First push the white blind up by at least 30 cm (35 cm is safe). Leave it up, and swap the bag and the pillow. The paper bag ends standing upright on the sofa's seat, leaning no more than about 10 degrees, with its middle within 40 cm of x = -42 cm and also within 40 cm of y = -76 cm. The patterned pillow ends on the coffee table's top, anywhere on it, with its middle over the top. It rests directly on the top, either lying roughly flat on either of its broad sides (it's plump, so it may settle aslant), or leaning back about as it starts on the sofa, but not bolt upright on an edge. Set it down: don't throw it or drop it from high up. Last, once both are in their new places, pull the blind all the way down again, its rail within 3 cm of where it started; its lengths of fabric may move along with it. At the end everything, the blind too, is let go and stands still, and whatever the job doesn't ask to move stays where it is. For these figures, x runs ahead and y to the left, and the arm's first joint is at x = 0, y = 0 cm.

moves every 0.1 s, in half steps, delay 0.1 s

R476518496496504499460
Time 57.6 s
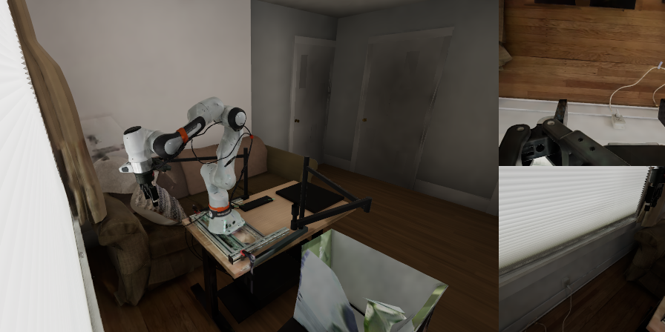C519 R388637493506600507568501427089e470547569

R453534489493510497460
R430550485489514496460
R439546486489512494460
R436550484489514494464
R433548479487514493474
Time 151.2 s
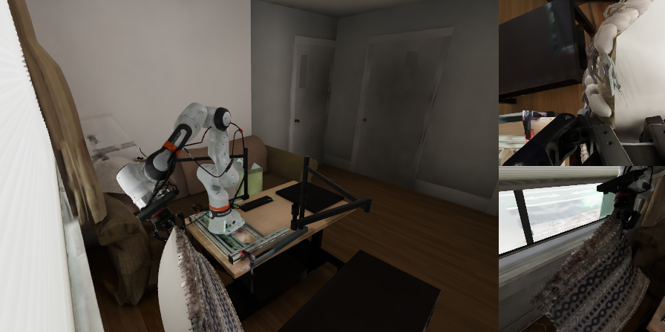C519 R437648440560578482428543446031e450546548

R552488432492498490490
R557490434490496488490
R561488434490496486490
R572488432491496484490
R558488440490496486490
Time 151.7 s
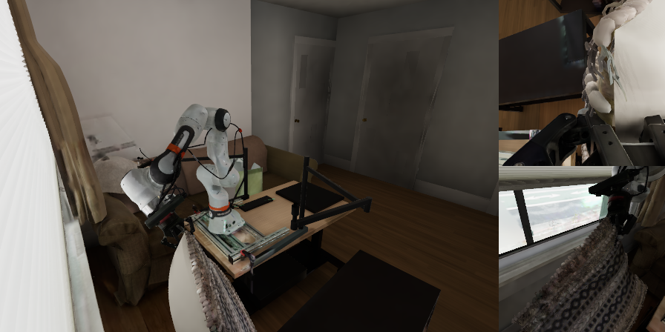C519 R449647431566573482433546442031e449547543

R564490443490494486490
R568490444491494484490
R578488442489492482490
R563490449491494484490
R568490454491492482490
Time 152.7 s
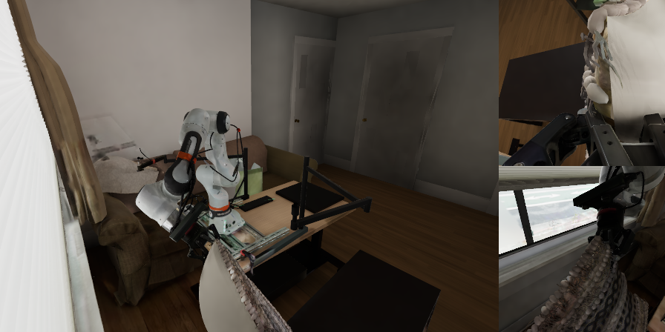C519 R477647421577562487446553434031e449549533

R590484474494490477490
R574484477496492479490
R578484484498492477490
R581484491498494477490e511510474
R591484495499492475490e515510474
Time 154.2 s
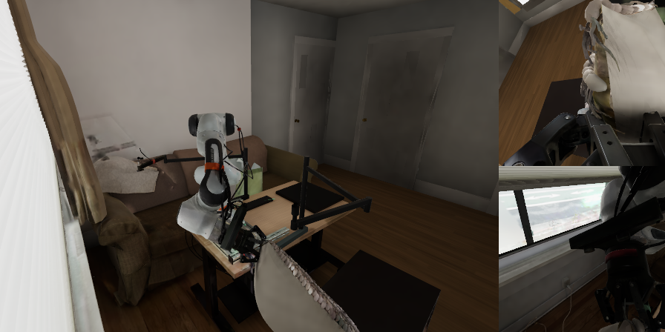C519 R522646423590543493464564433031e456551527

R576508496511524486490
R584516498513526484490
R565516498510522488490
R568520507509520487490
R567522511507520487490
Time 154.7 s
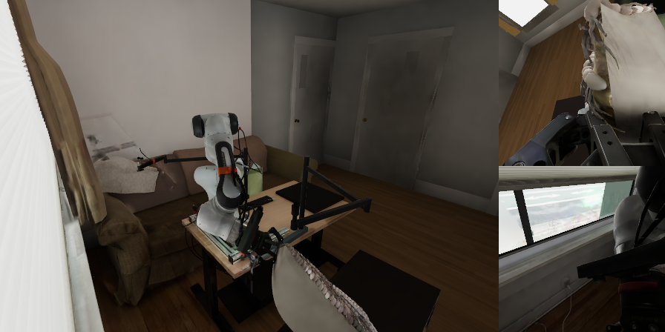C519 R537648423591539486461570440030e460552527

R575526514507522485490
R561520514505518487490
R563518520504516489490
R565516523506516491490
R572516526506518491490
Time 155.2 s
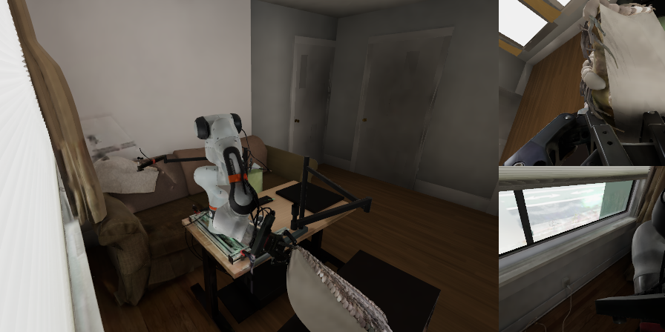C519 R550653427591534479460575447031e464552526

R559510523505514493490
R564508528505512493490
R566508529505512493490
R573510532505514493490
R560506526503512494490
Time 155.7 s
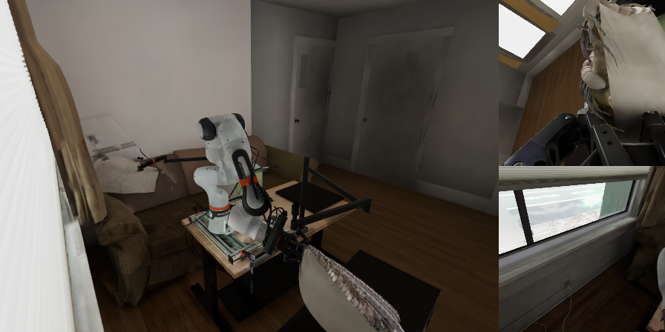C519 R562657433591533473458578453031e467553525

R564506528503510494490
R568504529503510494490
R576504531503510494490
R565500523503508494490
R572498520503506496490
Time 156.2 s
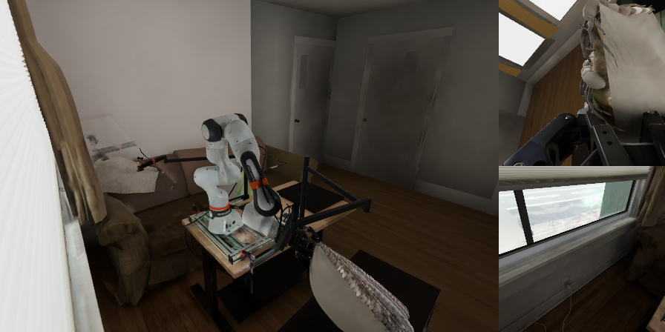C519 R576660443590532470457579457031e472554525

R578494517501506496490
R588494517501508496490
R575492512501506494490
R580492509501504494490
R584492506
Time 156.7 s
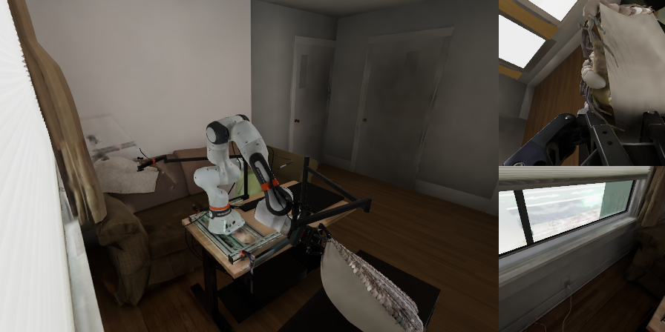C519 R588660448589532469457580459030e476556524

R595492504
R581492501
R567510488
R554530474
R513544456502504498490
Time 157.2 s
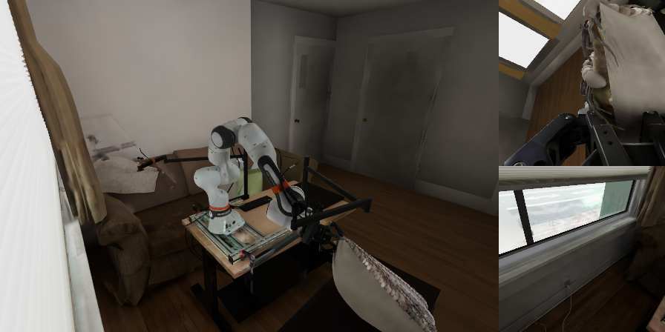C519 R600661451590531469458580458030e481559521

R478552445
R457548445
R443542444500500498490
R441534448
R445526459501496494490e484508479
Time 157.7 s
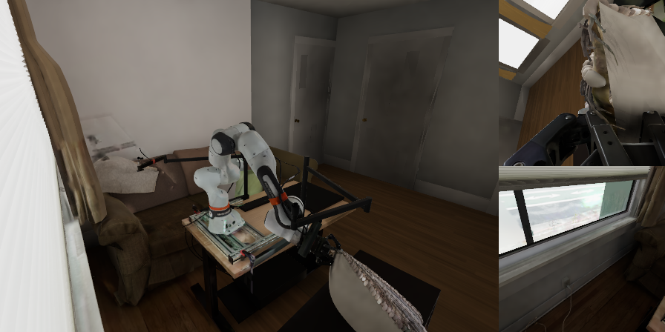C519 R595672443588535468454579460030e482564514

R443530467507498493490
R442536473512496492490
R449536480512496492490
R447542478514498490490
R446548475518500491490
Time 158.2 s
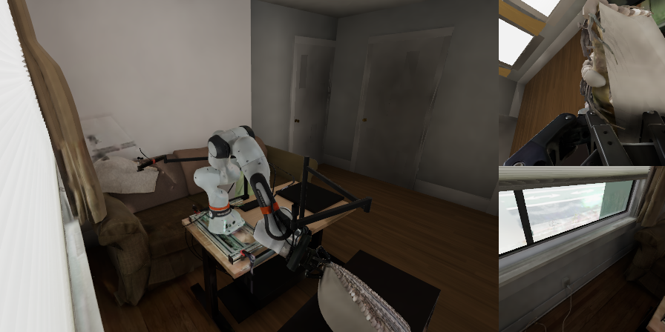C519 R583680436588536469453579461030e479567509

R451544479518500491490
R450546476520500492490
R448546474522500492490
R452542473522500492490
R451544468522502492490
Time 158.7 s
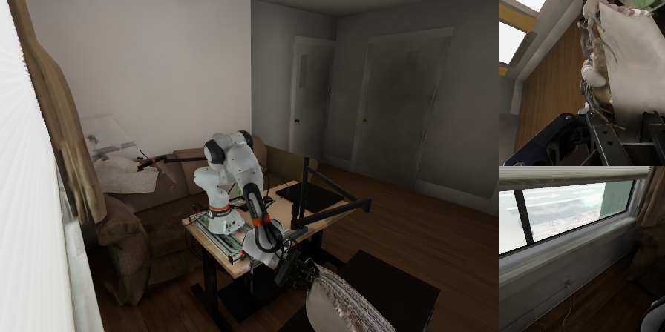C519 R571692430588539473453583469030e476571502

R445554469522502494490
R448554474519500497490
R440564474518500499490
R434574471518500501490
R430578470516502501490
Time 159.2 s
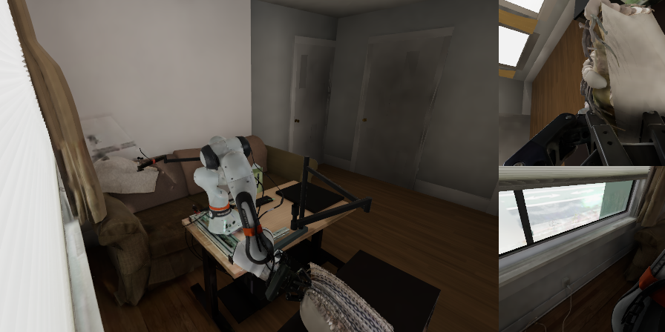C519 R563699425589539477456587478030e473576497

R431582469514502501490
R434580471514502503490
R440576474511500504490
R452562483509500504490
R460564486511502504490
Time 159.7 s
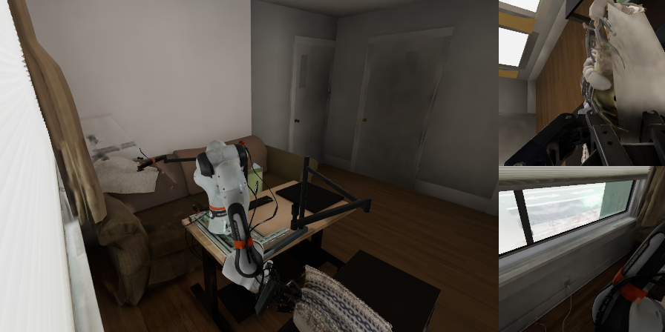C519 R554706420590538479458589481030e470582492

R465566491513504505490
R465570493515504507490
R468568496515504507490
R470570498515504507490
R473572501515504507490
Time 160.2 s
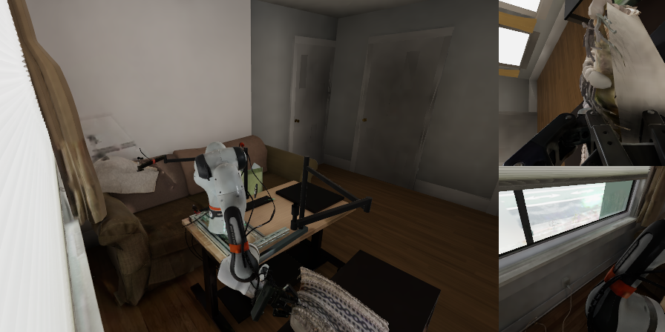C519 R551708418590538479459589482030e469584490

R473572501515504507490
R475574501515504507490
R475576501515504507490
R479574504515502507490
R482572507515502507490
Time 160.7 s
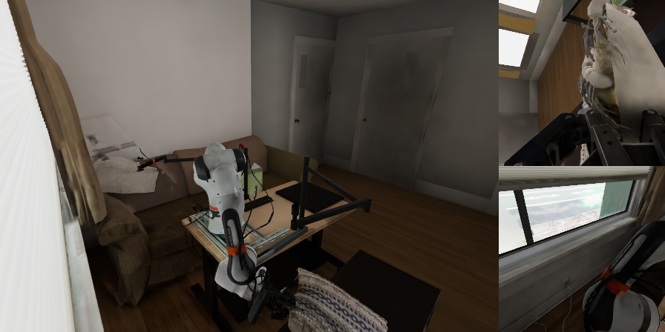C519 R549710416590538479459590483030e468585489

R486570510515502507490
R488568512515504507490
R490568512515504509490
R490568512515504509490
R490568512515504509490
R491566513513502509490
R491566513513502509490
R491566513513502509490
R491566513513502509490
R491566513513502509490
R491566513513502509490
R491566513513502509490
R491566513513502509490
R500500500500500500490
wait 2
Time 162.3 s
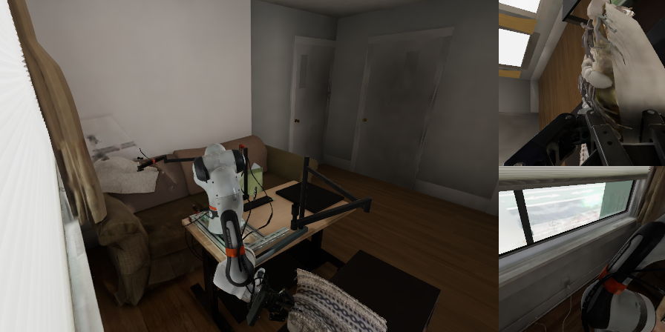C519 R548710416591537480459590483030e468586489

hold
hold
hold
R498504502502502500526
R498504502502502500526
R498504502502502500526
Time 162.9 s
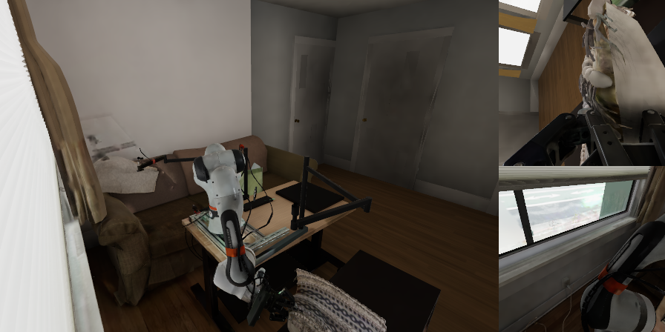C519 R548710416591537480460590483038e467586489

R495506503502502500518
R497506504502500500509
R497506504
R499504504
R499504504
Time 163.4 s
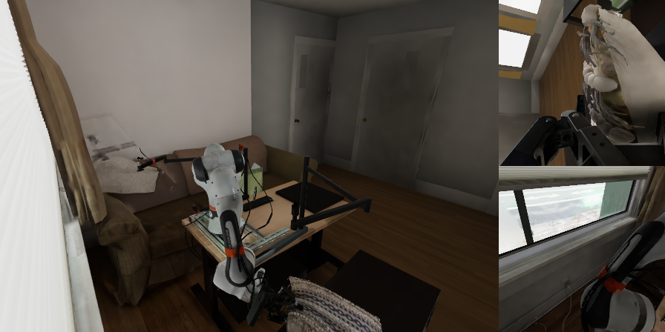C519 R548710415591537479460590484056e467586488

R499502504
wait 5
R489496506
R478490508
R461480511
R445468512
R428450515
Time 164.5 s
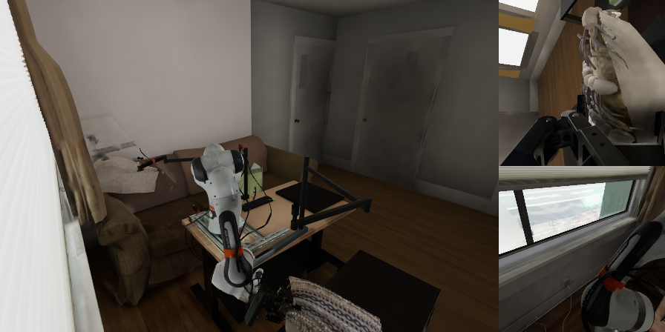C519 R545711417590538480459590484056e465586489

R415436518
R427436519
R425432522499502496500
R423436528
R429444529498502498500
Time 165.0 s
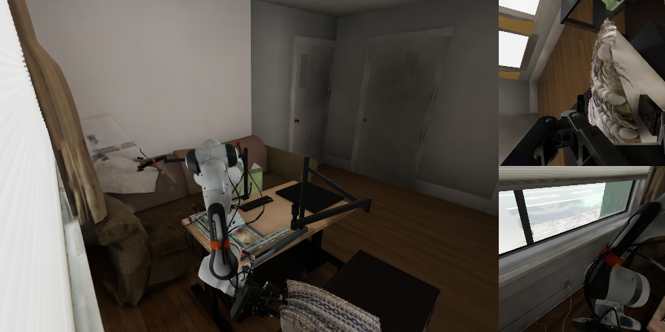C519 R532705417590538479458590484056e459579492

R418448525499508496500
R412454524499514496500
R404458524499518494500
R427466521497516495500
R426464516495518495500
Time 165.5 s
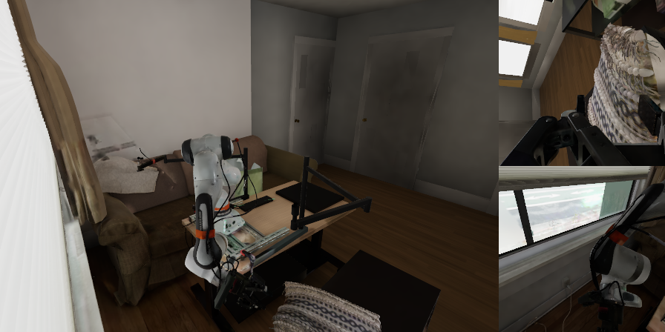C519 R516698421589537473459590488056e454571499

R424462516493520495500
R412460514491524494500
R429466511491520494500
R422464512491522494500
R420462513491522494500
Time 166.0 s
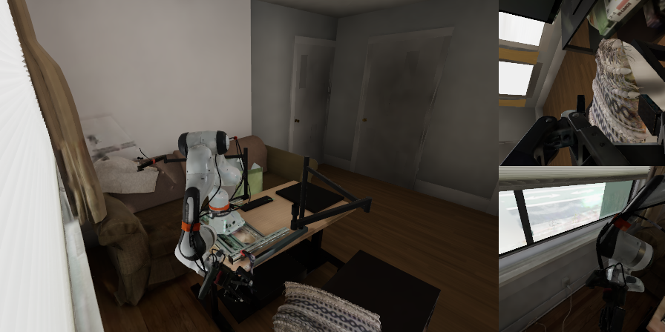C519 R504694422586535464460591493056e450567503

R410458513491524496500
R429462511491520496500
R425460510489522496500
R422458512489524496500
R412456514489526496500
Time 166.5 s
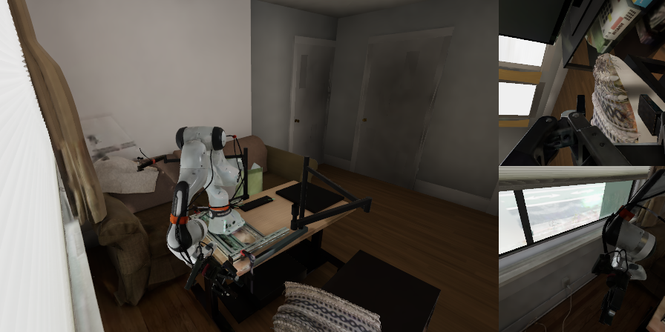C519 R489690424582533452461592497056e446562509

R429462511490522498500
R424460512488522498500
R420458511488524498500
R410454513488528498500
R427460511488522498500
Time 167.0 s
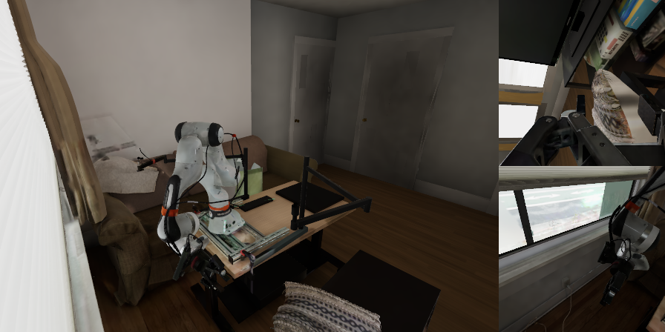C519 R476686426576531443463593500056e443559515

R424458512488524498500
R420458513488526498500
R410456515488528498500
R428460513488522498500
R424458514488524498500
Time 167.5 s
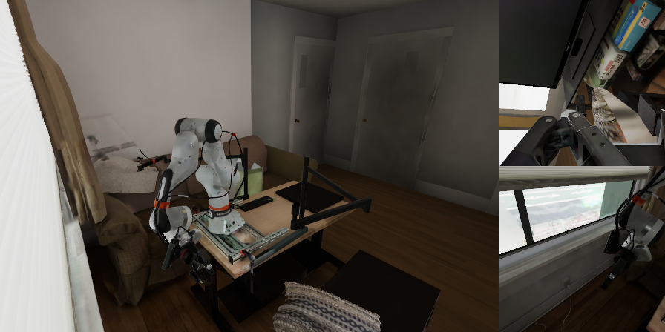C519 R461681429567528432465594504056e441555521

R420456513488526498500
R410454515488528498500
R426458512488524500500
R424456514488524500500
R422454516488526498500
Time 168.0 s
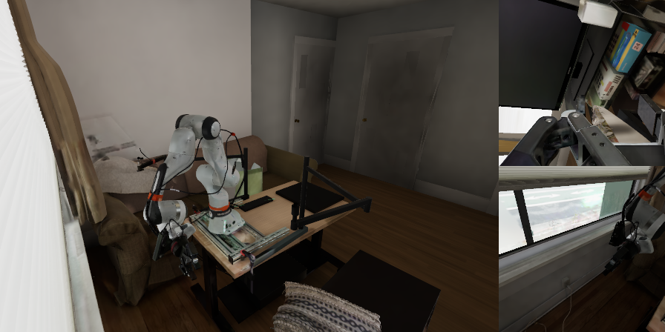C519 R447677432558526423467594506056e439553527

R411452518488530498500
R426458514490524498500
R424456516490526498500
R419454517490526498500
R409450519491530496500
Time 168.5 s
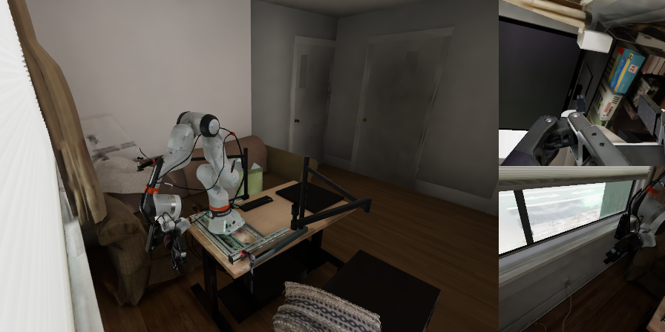C519 R434672435548523415468595508056e439551533

R426456514491524496500
R423454518491526496500
R421452520491528496500
R410450522491530496500
R427456519491526496500
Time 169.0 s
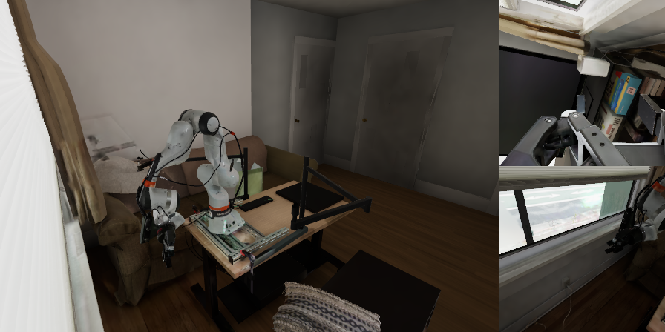C519 R422668438537521410471595510056e439549538

R425456520491526496500
R421454522491528496500
R408452525491530496500
R425458522493524497500
R422458524492526499500
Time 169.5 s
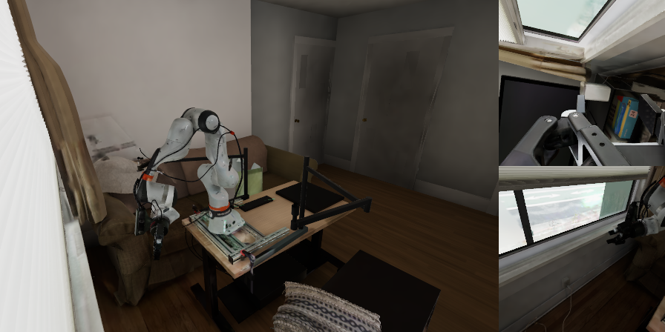C519 R408663442524518405475596511056e439548543

R420456526492528499500
R409454530493530497500
R426462527494526499500
R423462530494526499500
R419462531494528499500
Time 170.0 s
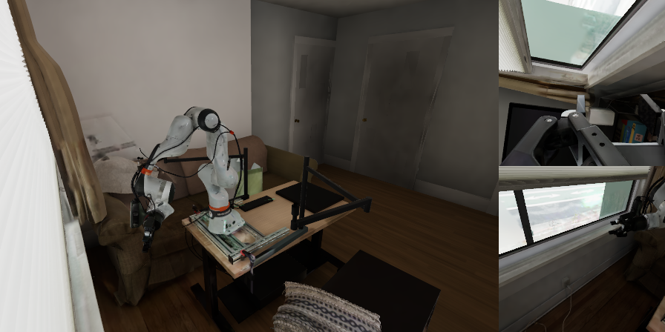C519 R395657446512514402478597511056e440547548

R408458535494532497500
R425466529496526499500
R423462530494526499500
R418460533494528499500
R407458537494532497500
